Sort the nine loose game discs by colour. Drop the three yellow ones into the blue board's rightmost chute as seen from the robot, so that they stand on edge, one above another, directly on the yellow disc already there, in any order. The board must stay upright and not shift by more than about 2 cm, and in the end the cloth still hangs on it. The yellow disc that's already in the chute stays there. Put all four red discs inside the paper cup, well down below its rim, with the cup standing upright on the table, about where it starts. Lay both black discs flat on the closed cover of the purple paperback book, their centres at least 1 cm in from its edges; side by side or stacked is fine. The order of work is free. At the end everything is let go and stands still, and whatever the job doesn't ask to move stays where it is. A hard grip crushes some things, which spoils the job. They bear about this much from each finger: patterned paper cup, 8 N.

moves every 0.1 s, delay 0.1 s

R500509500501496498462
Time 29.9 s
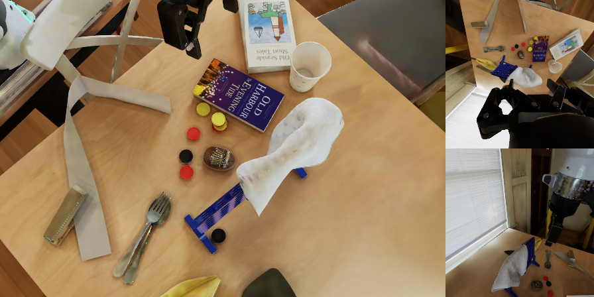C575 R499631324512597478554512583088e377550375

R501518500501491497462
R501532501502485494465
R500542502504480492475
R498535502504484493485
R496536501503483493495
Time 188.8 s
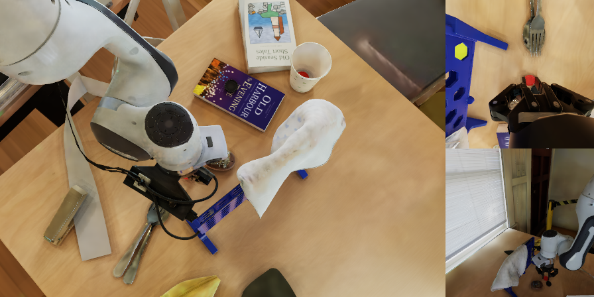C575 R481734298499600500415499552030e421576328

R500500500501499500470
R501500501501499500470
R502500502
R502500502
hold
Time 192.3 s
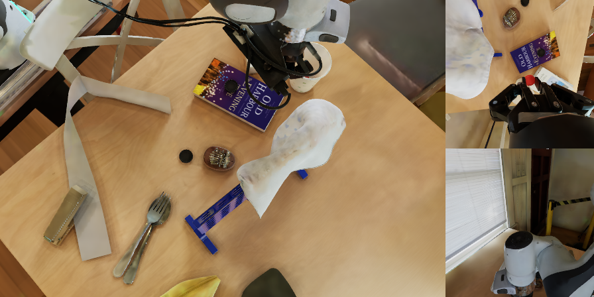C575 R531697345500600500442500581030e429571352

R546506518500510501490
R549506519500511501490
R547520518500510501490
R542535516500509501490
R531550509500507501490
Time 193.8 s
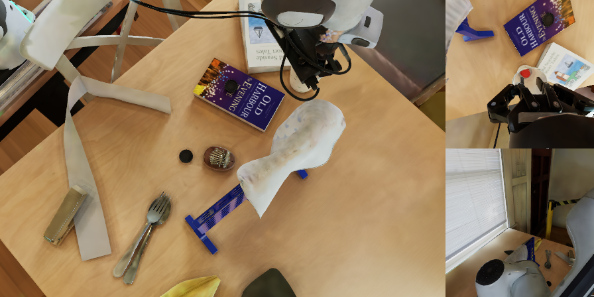C575 R549712354498600502452497588039e445589354

R507509500
R504506499
R502502498
R501499497
R500497498
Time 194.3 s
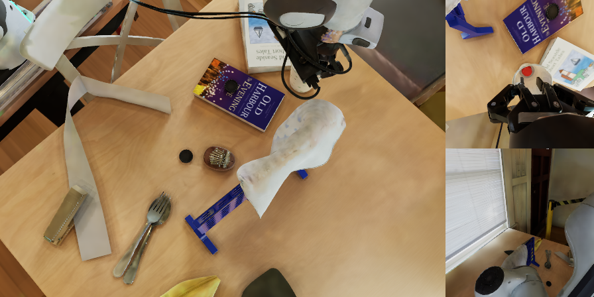C575 R551715354500600500453500588039e447591355

R499498499
R497485501
R495471501
R489450500501499501500
R480433499501498502500
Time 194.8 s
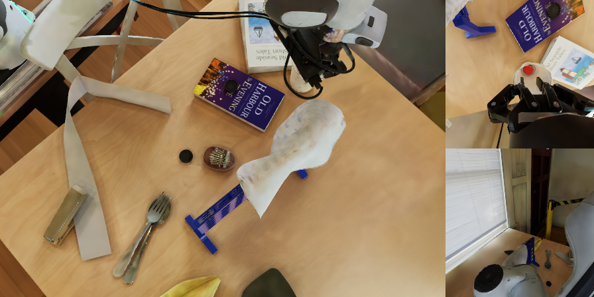C575 R552711353501600499454501589039e445589355

R464444495501496502500
R448463493502493503500
R436484492502491503500
R442496495503492503500
R444501495503492502500e467469491
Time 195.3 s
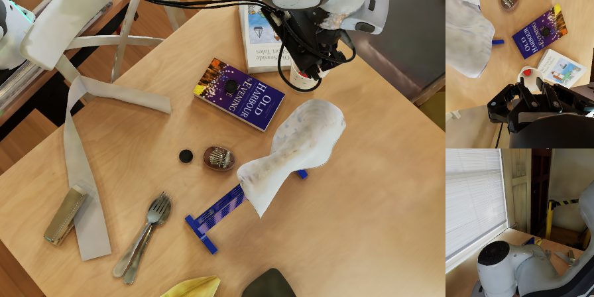C575 R545697349500600498450502587039e438579355

R444502495503491501500
R441503493503490500500
R449500494502491500500
R448501492501491500500
R447501491501490500500
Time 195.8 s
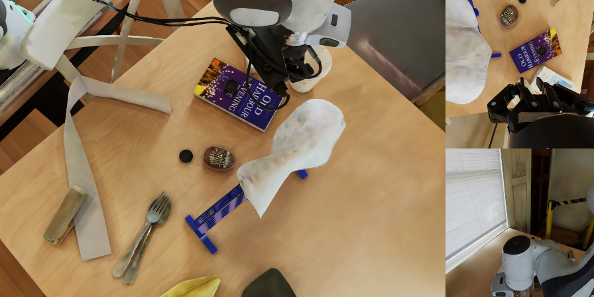C575 R528701344499600500444500583039e429571351

R444503488501489499500
R452501490501491499500
R452503487501491499511
R453504485501490500511
R450507482501489500508
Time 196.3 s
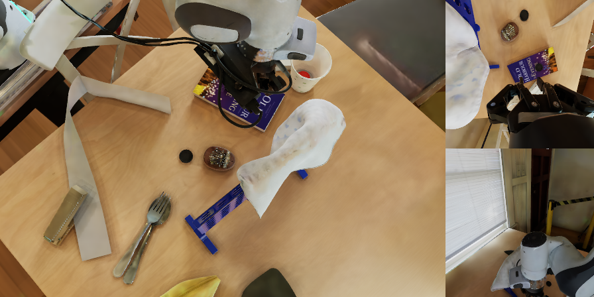C575 R516704339499600500437500578046e424567350

R458505486501491500500
R459506484501491499500
R459508481501491499500
R457510477500490499500
R463507481500491499500
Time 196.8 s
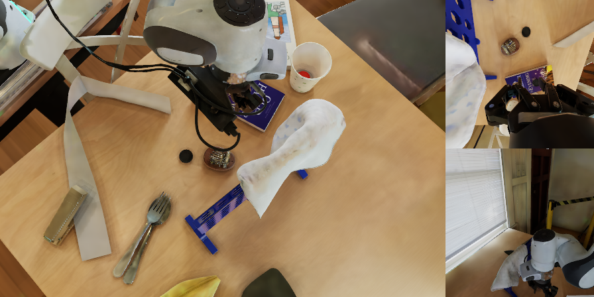C575 R503709330499600500430499571050e419565347

R464509478500491500500
R464510475500491500500
R463512471500490500500
R468510476500491499500
R469513475500491499500
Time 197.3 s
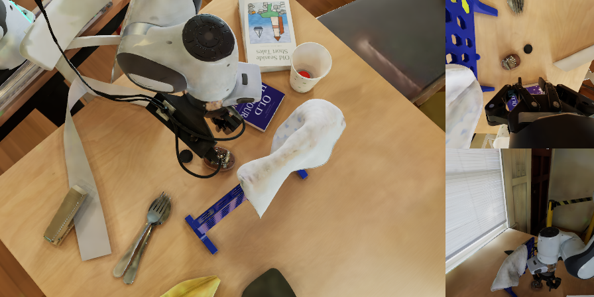C575 R494714321499600500425499566050e417565343

R469516476500491499500
R469519475500491500500
R472519478501491500500
R478520484501492500500
R484520490501493499500
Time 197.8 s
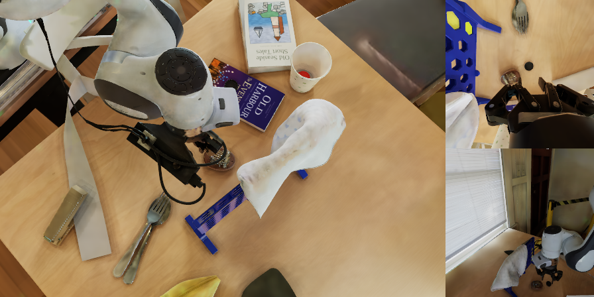C575 R485719311499600499420499560050e416567339

R488520495501493499500
R490518498501494499500
R491515498501495500500
R492512497501495500500
R493511497500495499500
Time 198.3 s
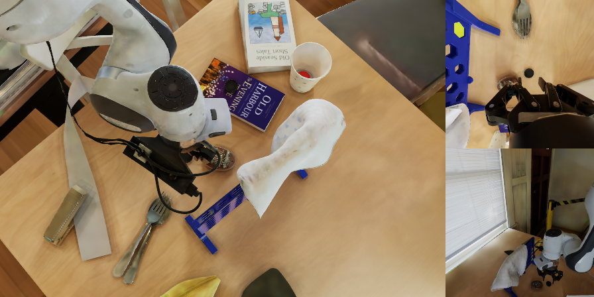C575 R482725308499600500417499556050e418570335

R494510496500495499500
R494510496500496499500
R495508497501496500500
R496506498501497500500
R497503498501497499500
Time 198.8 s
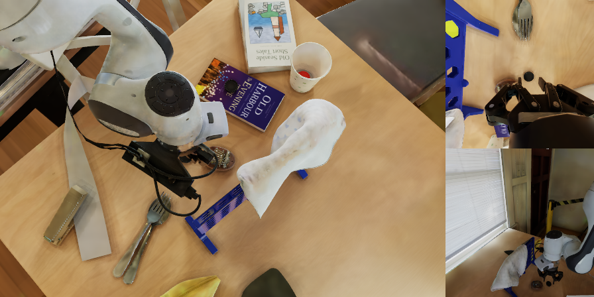C575 R481728307499600500416499554050e419571333

R497502498
R497501499
R497501499
R497501500
R497501501
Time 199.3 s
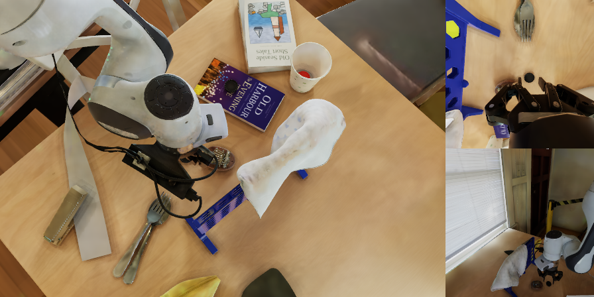C575 R481729306499600500415499552050e419572332

R498500503
R499500504
R499499504
R499499503
R499499502
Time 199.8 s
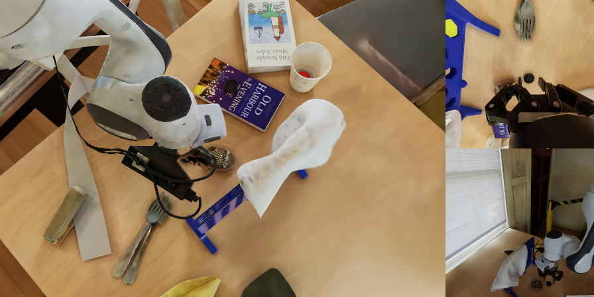C575 R480729307500600500414499551050e419572332

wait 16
R500503500
R501506500
R501508500
R501510500
R502512499
R502512499
R502512499
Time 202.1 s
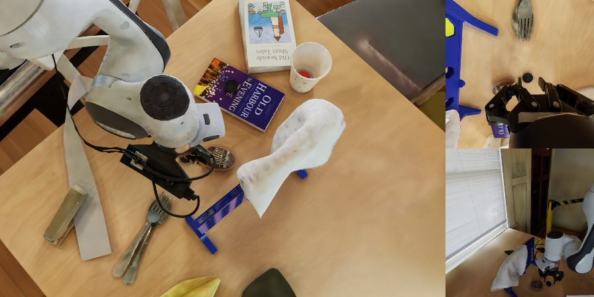C575 R480730308500600501414499552050e419572332

R502512498
R502512498
R502512497
R502512497
R502511497
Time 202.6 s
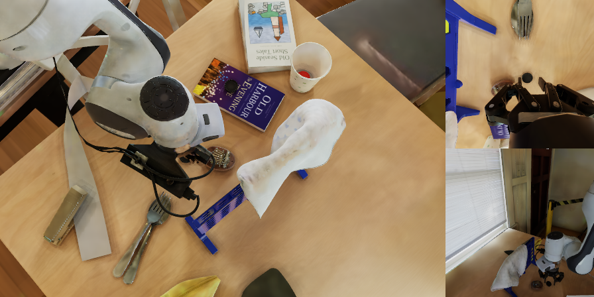C575 R480731308500600501414499552050e420572332

R502510496
R502509496
R502509496
R502508496
R503506497
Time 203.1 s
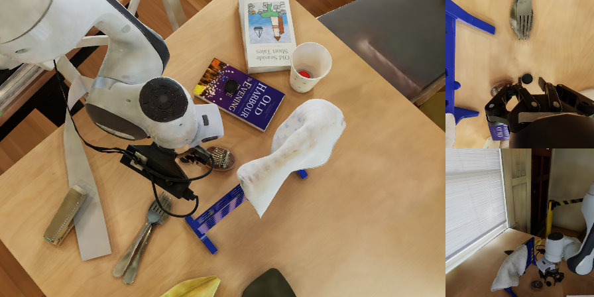C575 R479732308500600501414499552050e420573331

R504504497
R503501498
R502500498
hold
hold
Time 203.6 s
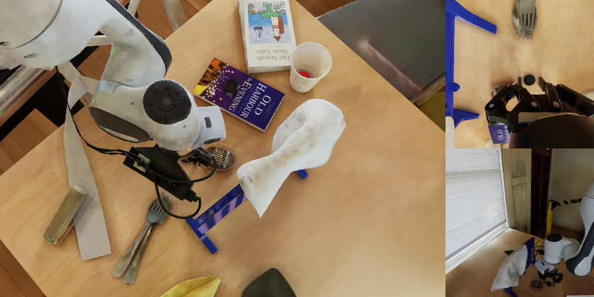C575 R480734307500600501414500552050e422575331

hold
R498499501
R498499501
R498499501
R498499501
R498499501
R498499501
R498499501
R498499501
R498499501
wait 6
R500498500500500500460
R500498500500500500460
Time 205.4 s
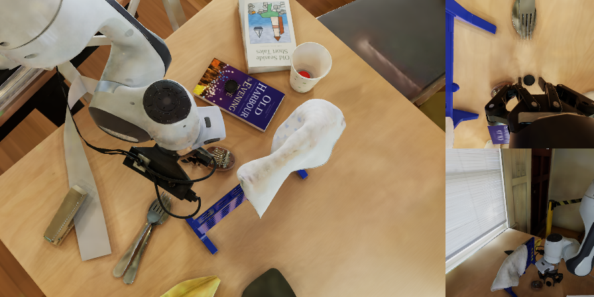C575 R480734307500600501414499552047e422575331

R500498500500500500460
R500499500500500501463
R499499500500500501470
R500499500500500501470
R500500500500500500470
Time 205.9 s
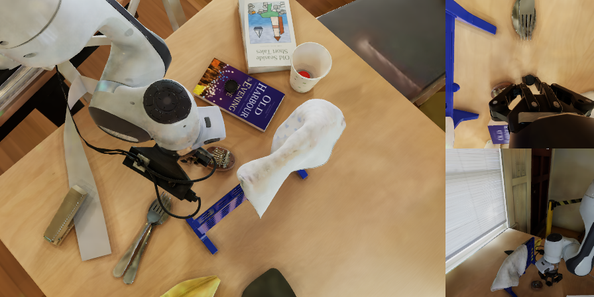C575 R480733307499600501414499552030e421574331

hold
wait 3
R501488501500502500490
R501475502500504500490
R515465512500508500490
R527458523500512500490
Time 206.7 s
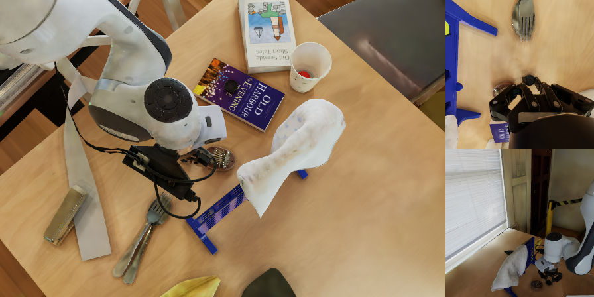C575 R481729307499600500416499554030e421572333

R536467531501512500490
R541478535501511500490
R543490535501510500490
R532498524501508500490
R533501522502508500490
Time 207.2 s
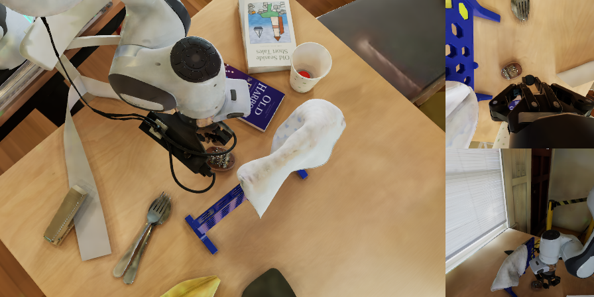C575 R493719318499600498423500564030e420568340

R536503522502508500490
R542504525502509500490
R536506521502507500490
R538507523502507500490
R539508524503508500490
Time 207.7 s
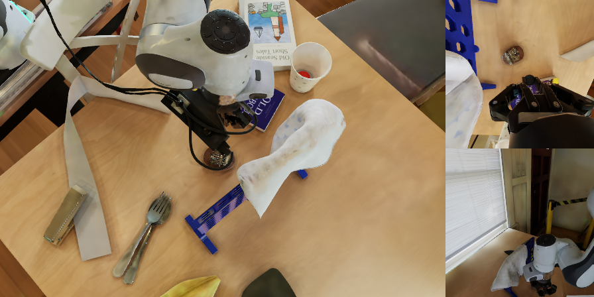C575 R502718326499600498428501569030e424569344

R542507525503509500490
R544510527503509500490
R545513528502509500490
R537520522502507500490
R529527515502505501490
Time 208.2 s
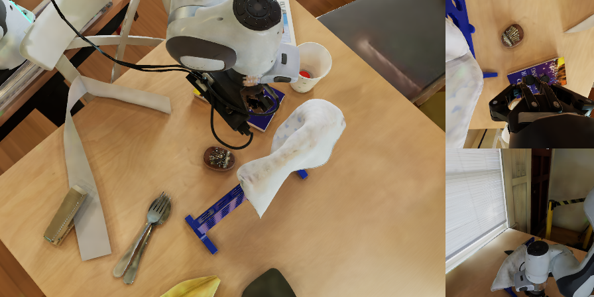C575 R514717335500600499434501575030e429573346

R519530507502503501490
R513531501502502501490
R510525499
R510518499
R511512500
